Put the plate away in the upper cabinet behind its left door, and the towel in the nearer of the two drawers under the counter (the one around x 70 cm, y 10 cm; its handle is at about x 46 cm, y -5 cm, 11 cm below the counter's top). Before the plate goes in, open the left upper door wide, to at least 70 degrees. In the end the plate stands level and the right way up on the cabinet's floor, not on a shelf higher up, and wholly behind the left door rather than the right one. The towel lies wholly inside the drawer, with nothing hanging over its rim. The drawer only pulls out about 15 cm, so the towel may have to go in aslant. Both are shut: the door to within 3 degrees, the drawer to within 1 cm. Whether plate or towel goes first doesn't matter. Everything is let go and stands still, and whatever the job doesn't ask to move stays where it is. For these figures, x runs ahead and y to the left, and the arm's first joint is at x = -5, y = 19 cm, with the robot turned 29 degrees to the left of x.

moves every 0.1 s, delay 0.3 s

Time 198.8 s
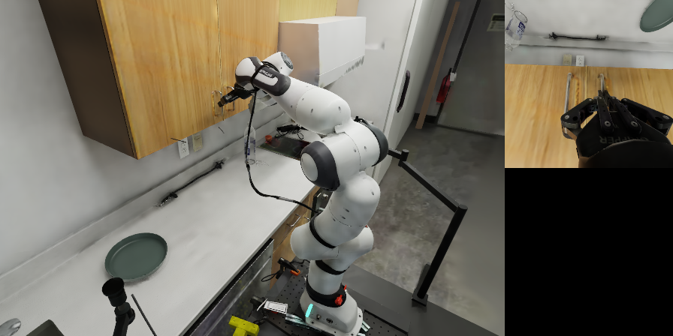C531 R465594537428557540451500413009e557581402

R534500472500508500492
R534500472500508500492
R539500465500510500492
R541500461500511500492
R544500457500512500492
R536500464500510501492
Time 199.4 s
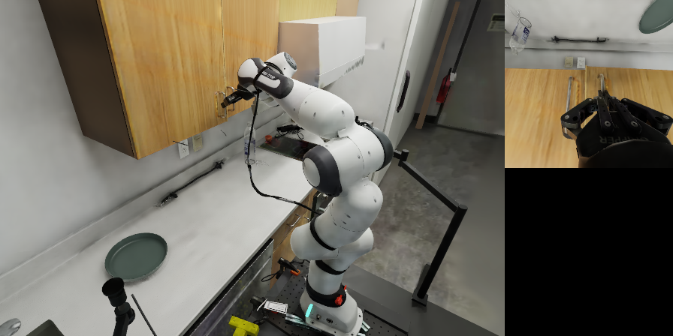C531 R470594532430558543448500415009e558582396

R535500461501510501492
R535500458501511501492
R536500454501512501492
R537500449501512501492
R537500446501512501492
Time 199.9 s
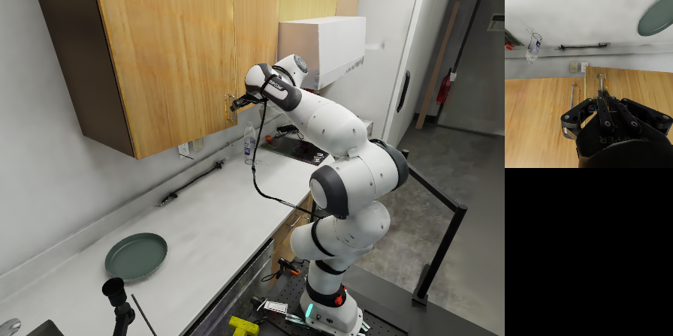C531 R480594522435558549440500420009e560587380

R536500444501512501492
R533500443502512502492
R530500443502512502492
R528500443502512502492
R525500443502512502492
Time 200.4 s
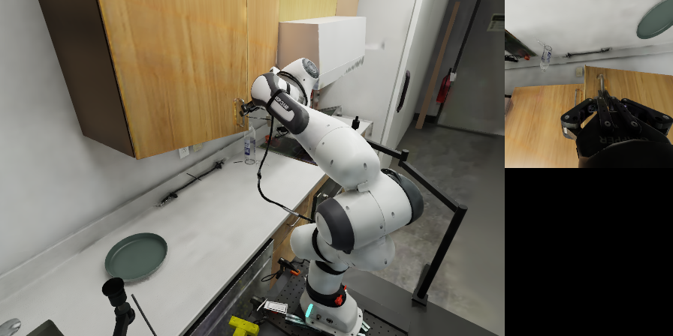C531 R491594506442559556430500428009e561598363

R522500443502512502492
R520500444502512503492
R517500444503512503492
R514500444503512503492
R513500445503512502492
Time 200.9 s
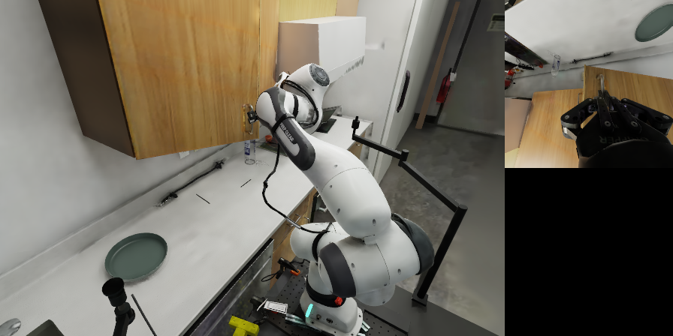C531 R499594488450560562422500437009e562614347

R510500446504512502492
R507500447504512502492
R506500448504512503492
R503500448504512503492e507551485
R501500448503512502492e511545489
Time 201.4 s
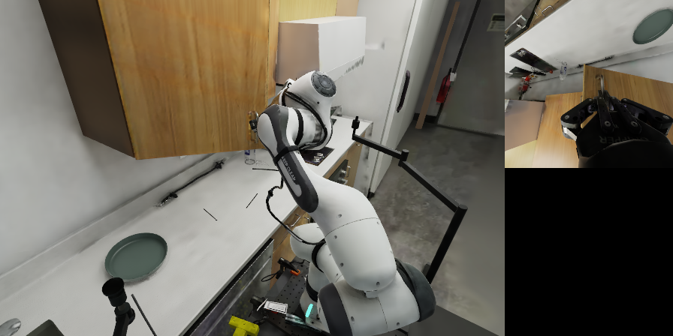C531 R503594468458560568415500447009e562631337

R500500448503512502492
R497501449502510502492
R495501449502510502492e518527496
R494501450502510502492e521521498
R492501451502510502492
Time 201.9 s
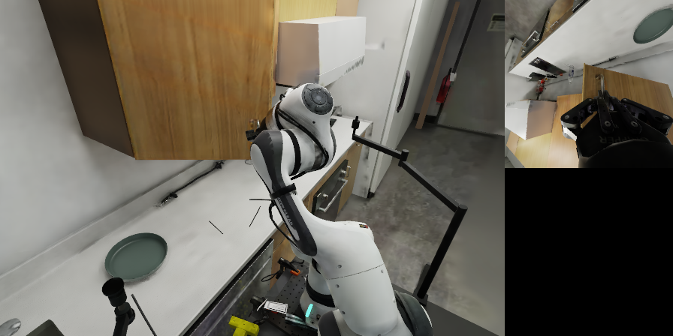C531 R503594449468559574408501460009e564646333

R490501450502509502492
R489501451501509502492e519504502
R487501453501510501492e519498503
R485501453501510501492
R484501453500509501492
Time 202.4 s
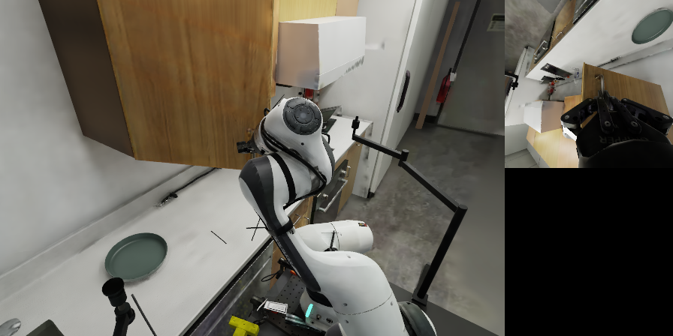C531 R500594431477558578404501471009e568652332

R482502455499509501492e512480505
R481502457499510500492e510473506
R481502459498510500492
R485502470497506500492
R486502473496505500492e510468508
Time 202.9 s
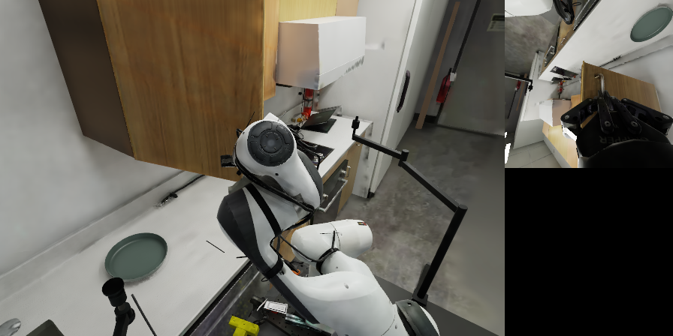C531 R493594413487555583401500484009e569651332

R487502477497505500492e510468508
R487502478497505500492
R488502480497504500492
R489502482497503500492e506473508
R491502486497502500492e508475508
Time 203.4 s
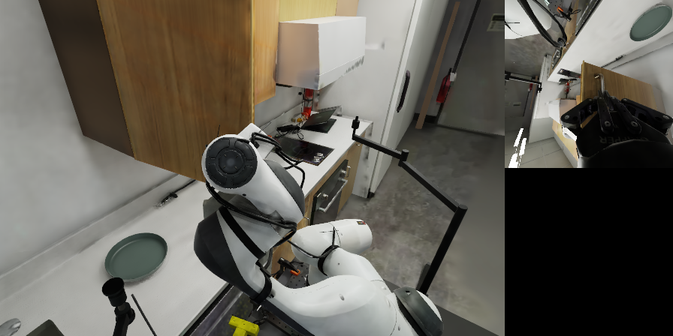C531 R487594403494555583400500492009e570645334

R492502488
R493502489498501500492
R493502489
R492502488499501500492e505481507
R492502488499501500492e505482507
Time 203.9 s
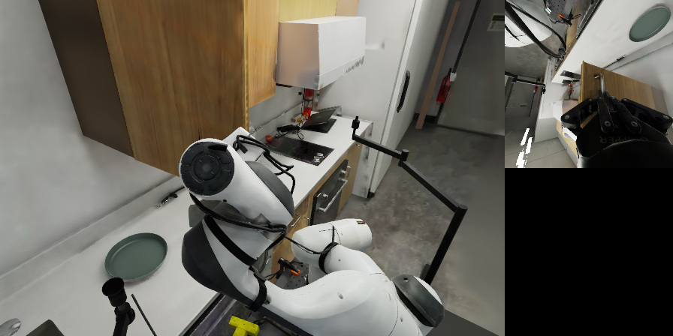C531 R484594399497556583400500496009e570639335

R494502491
R496502493
R497502495
R498502496
R498502496
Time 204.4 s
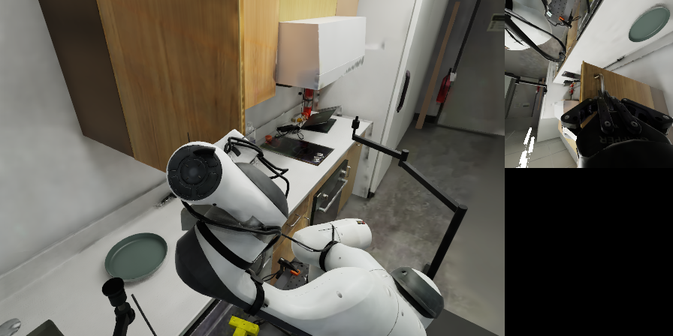C531 R483594397498556583400500498009e570636336

R498502497
R498502497
R499502497
R499502498
R500502499
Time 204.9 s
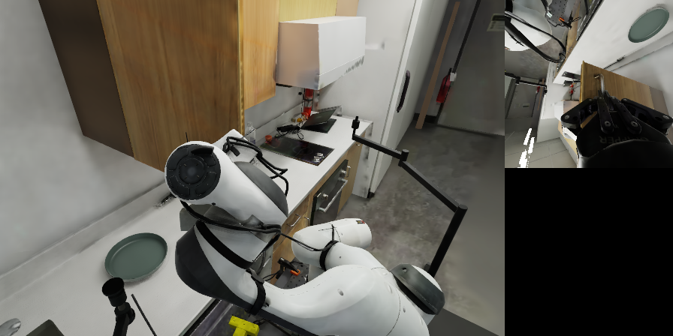C531 R482594396498556583400500498009e571635336

R500502499
hold
hold
R501502500
R501502500
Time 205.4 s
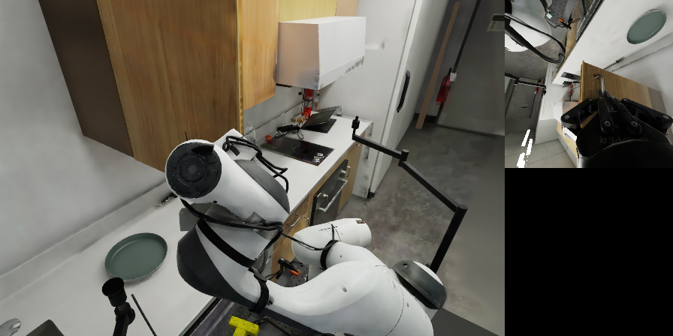C531 R482594396497557582400500497009e572633337

R501502500
R501502500
R501502500
R501502500500501500524
R501502500500501500524
R501502500500501500523
R498499502501500500514
R497497505501500501505
R497497506
R497497505
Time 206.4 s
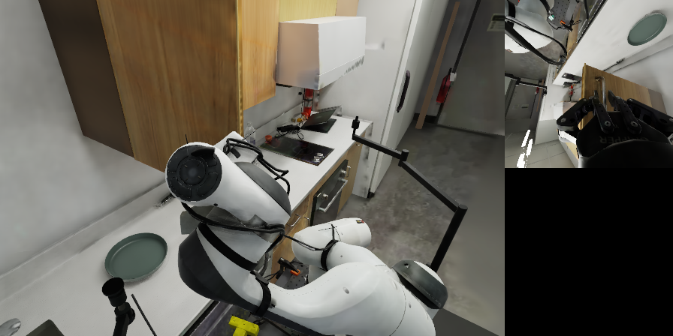C531 R483595394498558582400500497033e572633337

R497497505
R497497505
R498497504
R499498502
hold
R501492486
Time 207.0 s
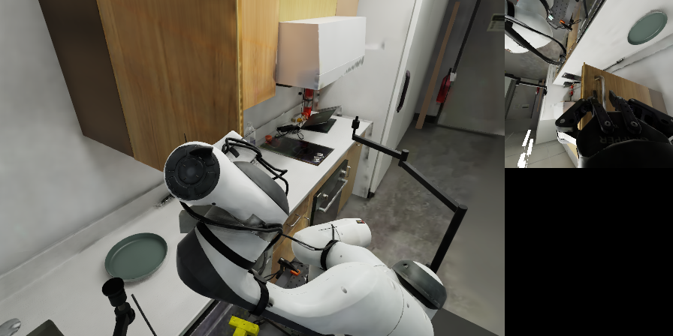C531 R482594395498557582400500498033e572633337

R501484471
R511481463497496499500
R521481461493493497500
R533487470489488496500
R541493478486484495500
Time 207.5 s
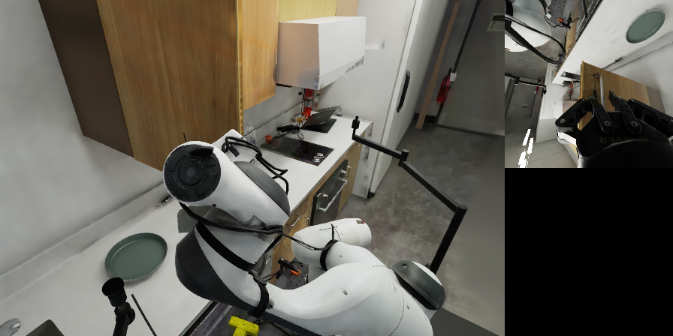C531 R482591391496556583400499496033e572633337

R539498484485484495500
R541502490485483495500
R542505496485482494500
R533508499487485494500
R532509508489486494500
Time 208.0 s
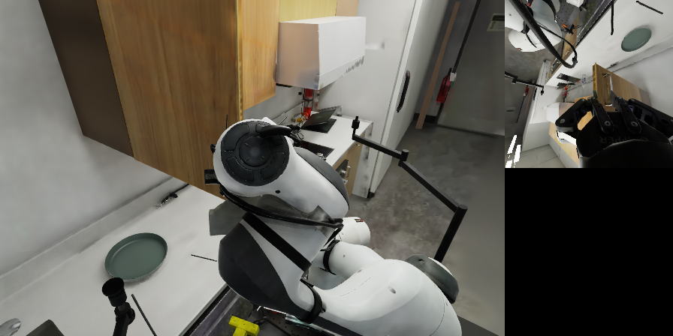C531 R496585383486563577402499483033e581631340

R530509517491487495500
R525508517493490495500
R523507526496492496500e532498519
R521506533499493497500e531501519
R520505540501494498500
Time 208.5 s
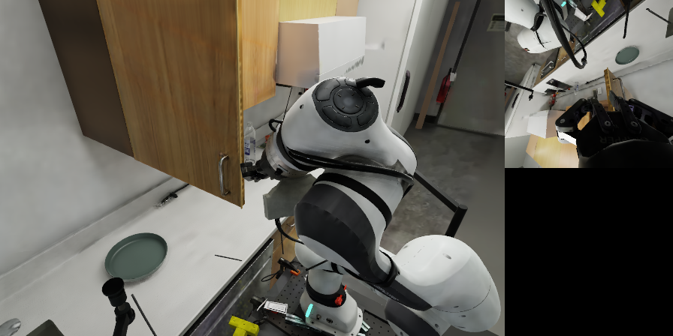C531 R509585386476572565406498467033e595629346

R520506544501494498500
R521507546501494498500
R520507545502494498500
R518510545502495498500
R515512546502495499500e529508521
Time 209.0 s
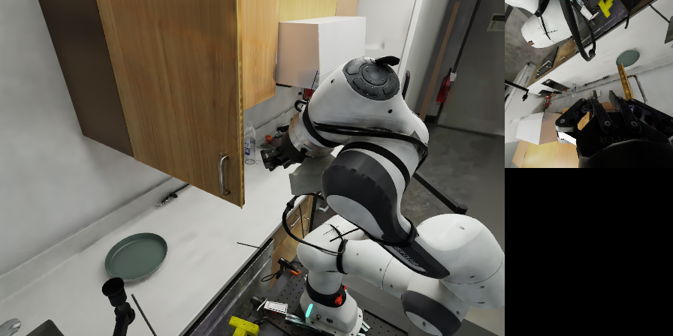C531 R517585400473574562408498461033e605629352

R512513543501495498500e528507522
R509517543501494498500
R506519543500494498500
R503519540500495498500
R500522540500496497500
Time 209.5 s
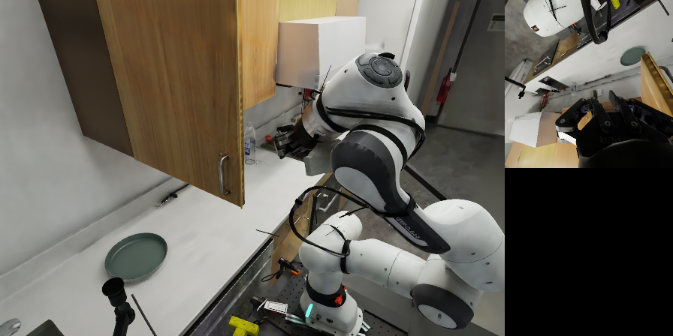C531 R523587417470574561410498457033e613631357

R498524540500496497500e517501519
R496524537499496497500e516500519
R493527537499496496500
R490529536498495496500
R488529536498495496500
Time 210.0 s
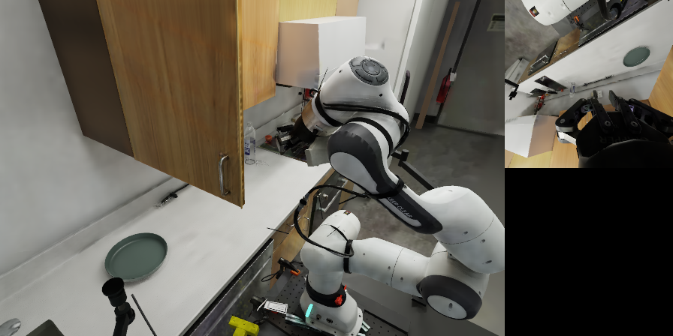C531 R524594433469576558411498454033e618631362

R486530537497496496500
R484530537497496495500
R482531537497496495500
R485522526498497496500
R485522526498497496500
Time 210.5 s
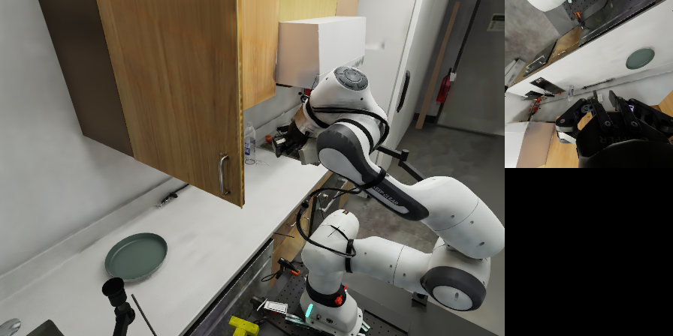C531 R522604447469579553412498452033e621630366

R484522528498496495500
R483526533497496495500
R486521525497496495500
R484522526497497495500
R483523528497496495500
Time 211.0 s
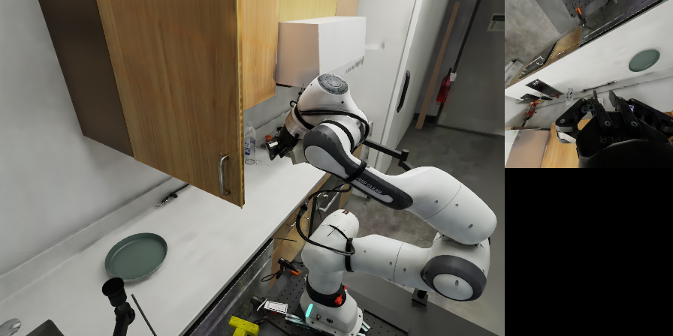C531 R518613458470581550413498450033e620625368

R482526533497496495500
R485521525498497496500
R485522526497497496505
R484523528497497496505
R483524531497496495500
